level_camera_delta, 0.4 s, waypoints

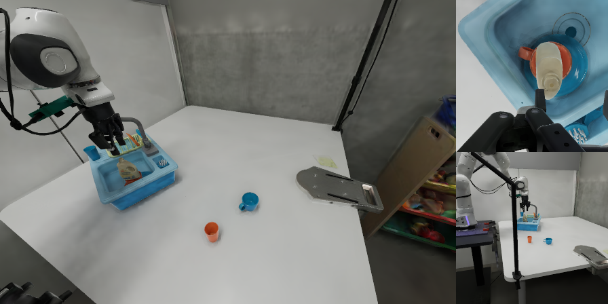R -376 290 447, -1 100 5, -13 -5 99, 52. Camera 503, -2 58 81, 100 3 0

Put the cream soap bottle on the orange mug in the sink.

R500494489497500500501
